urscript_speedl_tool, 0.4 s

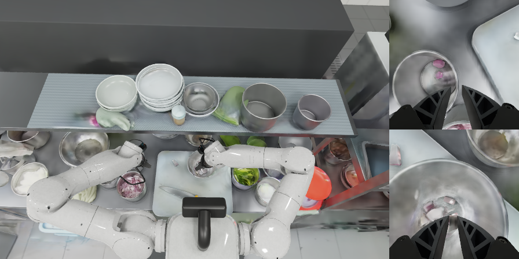R 72 1168 457, -17 96 22, 78 0 63, 13. L -251 1128 454, -1 96 29, 89 14 -44, 26. Camera 1244, 1 87 49, 100 -2 0

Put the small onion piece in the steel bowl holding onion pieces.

speedl(in_tool([0.001, -0.001, -0.005, 0.00, 0.00, 0.00]), a=5) # right
rq_move(184) # right
speedl(in_tool([0.000, 0.000, 0.000, 0.00, 0.00, 0.00]), a=5) # left
rq_move(180) # left
